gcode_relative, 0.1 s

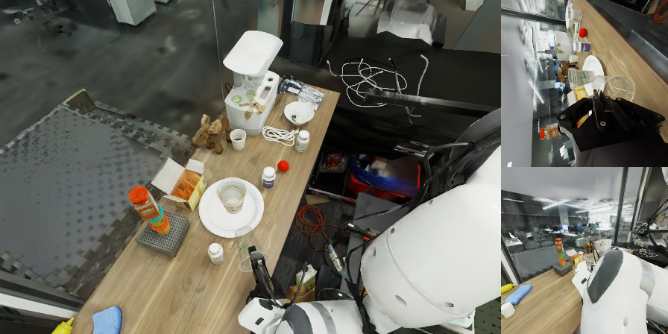R 472 156 105, 61 -70 -38, -25 29 -92, 2. Camera 387 364 835, 23 -52 -82, -91 -41 0

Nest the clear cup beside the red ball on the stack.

G91 G1 X-0.3 Y0.5 Z2.4 A0.0 B0.0 C0.0 S2.5
